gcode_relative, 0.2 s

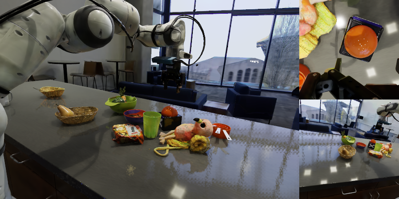R 726 -199 201, -1 0 -100, 43 90 0, 88. Camera -123 -466 387, 88 41 -26, 43 -90 4

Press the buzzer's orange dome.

M2
